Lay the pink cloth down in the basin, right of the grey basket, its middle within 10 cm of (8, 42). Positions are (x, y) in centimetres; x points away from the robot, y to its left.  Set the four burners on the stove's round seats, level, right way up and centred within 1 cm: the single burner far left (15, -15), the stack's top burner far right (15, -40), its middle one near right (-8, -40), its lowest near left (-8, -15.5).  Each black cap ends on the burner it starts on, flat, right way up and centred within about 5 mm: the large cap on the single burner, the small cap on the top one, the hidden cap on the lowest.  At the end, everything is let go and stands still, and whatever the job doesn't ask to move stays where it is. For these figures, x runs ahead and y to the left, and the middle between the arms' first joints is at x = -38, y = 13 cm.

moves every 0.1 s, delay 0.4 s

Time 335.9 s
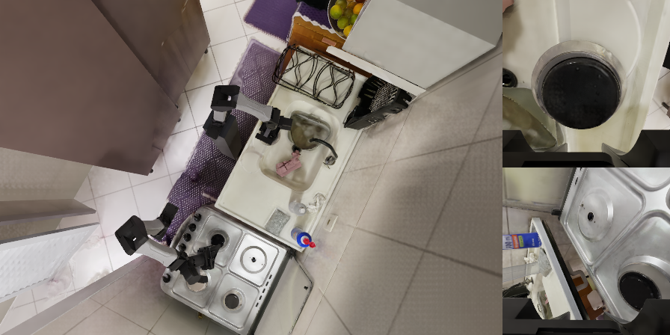C584 R456833187576564509438577483047 L530841352504600506411500545047

R530476520503525493500 L503505499
R528475520502525493500 L503504500
R528472520502525492500 L503503499
R529467522502525490500 L501503497501499499500
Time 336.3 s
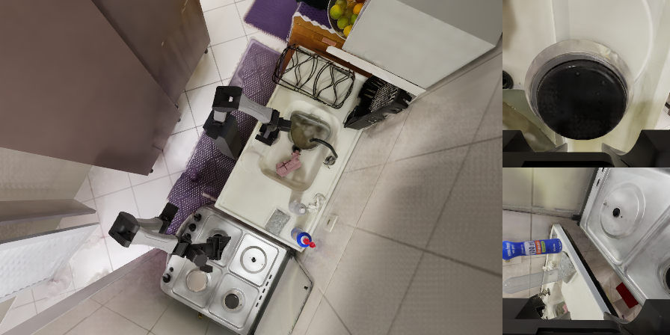C584 R469823198582558497442581492047 L530845352505600508411501545047

R527467523502525490500 L499503494
R524472530503523492500 L496502490501498499500
R521476535503521494500 L493502489
R518480537503517496500 L491501486
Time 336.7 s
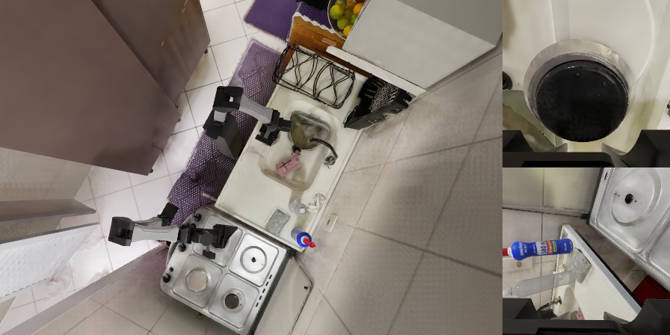C584 R479816213583553484447585502047 L530846352505600509411500545047

R515483536502515496500 L490500485500497500500
R510489524501512498500 L487500480499497500500
R506494517501509499500 L485501477498497501500
R502501504500507501500 L483501474498498501500
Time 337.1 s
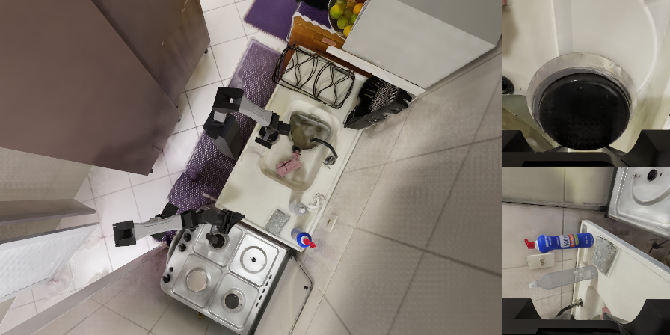C584 R489804229586544474457590510047 L529846349505599510411500545047

R500505496499506502500 L481501474497498502500
R499507494499505502500 L480502473497498502500
R499507496499503502500 L479502474497497503500
R499507497499502502500 L479502474496497503500
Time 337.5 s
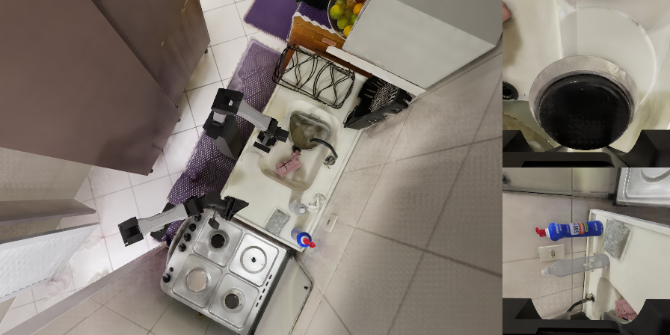C584 R493798241586540470462591515047 L528846343507599512411501545047

R499506498 L478502474496497504500
R499506499 L479502474497497504500
R499504499 L478502473497498504500
L478502473497496504500
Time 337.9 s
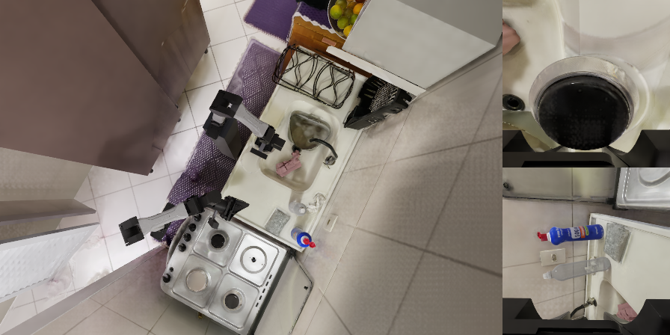C584 R493798240585540467463591516047 L524846335508599513411502546047

L479502473497494504500
L478502475497488504500
L477502475497483504500
L475502476496476503500
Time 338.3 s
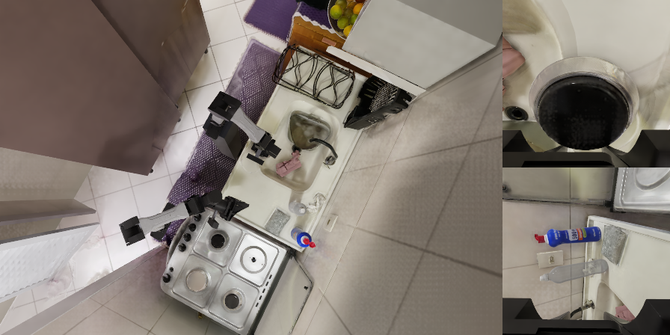C584 R493799240584542466462591516047 L520846329509599512411502546047

L474502476496471503500
L475502475496468504500
L476502474496465504500
L479502472496466503500
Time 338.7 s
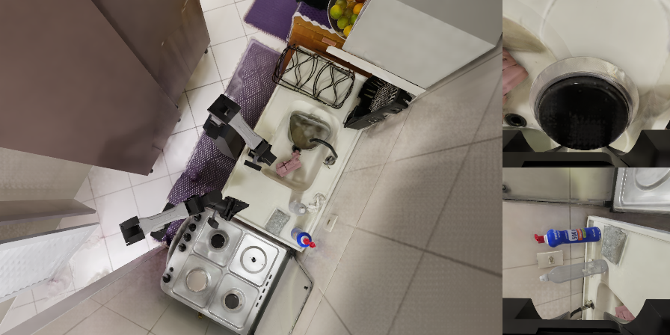C584 R493800240584542466461591516047 L514846321507599513408502538047

L481502472496467503500
L484501473497470502500
L487501474497472502500
L490500475497475502500
